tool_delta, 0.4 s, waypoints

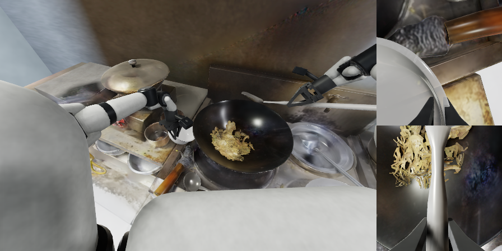R 406 371 456, -59 80 6, 57 37 74, 16. L -74 505 404, 9 93 -36, -68 -21 -71, 7. Base. Camera 678, -2 73 68, 100 3 0

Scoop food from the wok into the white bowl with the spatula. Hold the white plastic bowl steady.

R513488510499470487484 L496502498499499499493
